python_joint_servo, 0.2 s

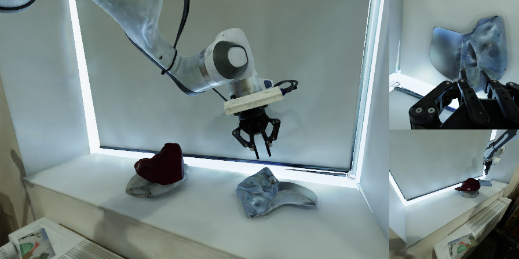R joints -28 44 -8 -78 -8 131 -32, 620 -474 144, 0 -27 -96, -3 96 -27, 28. Camera 57 -441 339, 94 28 -21, 28 -96 -5
arm.servo_j([-0.494, 0.767, -0.142, -1.355, -0.146, 2.291, -0.555])
arm.gripper.move(0.028)

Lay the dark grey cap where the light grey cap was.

arm.servo_j([-0.487, 0.822, -0.159, -1.307, -0.158, 2.316, -0.532])
arm.gripper.move(0.029)
